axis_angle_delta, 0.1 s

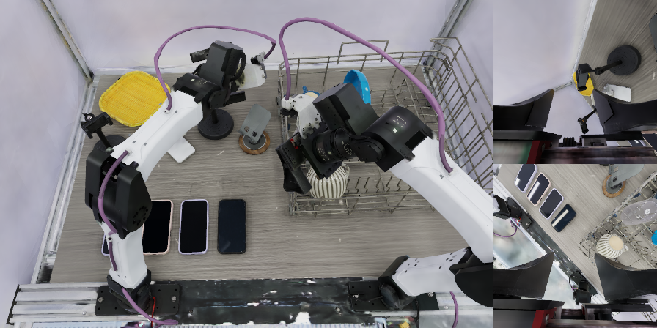R 201 -81 276, 29 53 -79, 72 -67 -19, 86. L 497 131 254, 83 4 -56, -54 -20 -82, 86. Camera -161 16 945, 50 2 -87, -1 -100 -3

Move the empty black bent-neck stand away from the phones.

right position: 0.0 0.0 0.0; gripper: 8.7
left position: -2.1 -0.4 0.0; rotation: 0.29 0.93 -0.21 2.5; gripper: 8.7
